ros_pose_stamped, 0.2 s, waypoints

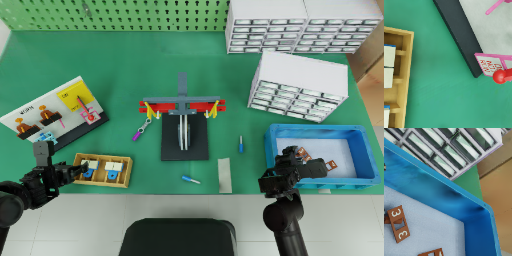R 438 -388 153, 63 -58 -52, -78 -43 -46, 39. L 387 409 127, 60 -9 -79, -1 -99 11, 80. Camera 138 -19 990, 43 1 -90, 2 -100 0
right_pose: {position: {x: 0.4383, y: -0.3877, z: 0.1525}, orientation: {x: 0.691, y: -0.533, z: 0.486, w: 0.043}}
right_gripper: {position: 0.0387}
left_pose: {position: {x: 0.3873, y: 0.4086, z: 0.1267}, orientation: {x: 0.947, y: 0.010, z: 0.316, w: 0.053}}
left_gripper: {position: 0.0799}

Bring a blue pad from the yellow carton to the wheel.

right_pose: {position: {x: 0.4380, y: -0.3876, z: 0.1524}, orientation: {x: 0.691, y: -0.534, z: 0.485, w: 0.043}}
right_gripper: {position: 0.0399}
left_pose: {position: {x: 0.3866, y: 0.4043, z: 0.1121}, orientation: {x: 0.973, y: -0.023, z: 0.230, w: 0.021}}
left_gripper: {position: 0.0804}
